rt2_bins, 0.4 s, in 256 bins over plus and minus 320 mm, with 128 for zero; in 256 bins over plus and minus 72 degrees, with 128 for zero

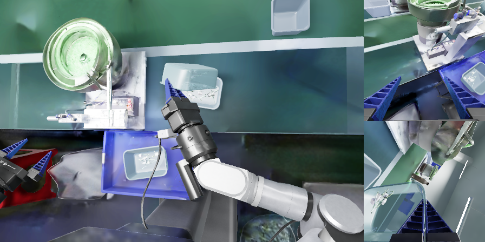R 435 -35 234, 83 50 -25, -5 51 86, 5. L 235 419 199, 75 -30 -59, -36 -93 2, 103. Camera 304 -203 853, 4 20 -98, 2 -98 -20

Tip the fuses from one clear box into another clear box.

0 120 130 125 121 116 131 255 128 128 128 128 128 128 0
